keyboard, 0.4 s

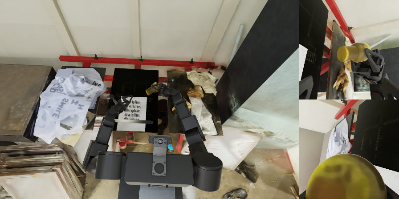R 65 1069 732, -82 28 49, 41 90 16, 66. L -117 1047 616, 63 19 75, 34 -94 -5, 84. Camera 1238, 2 86 51, 100 -2 0

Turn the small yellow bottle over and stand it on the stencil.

R> a29 r8 s5 k4 e1 j12 x18 L> d12 f7 w13 q4 l11
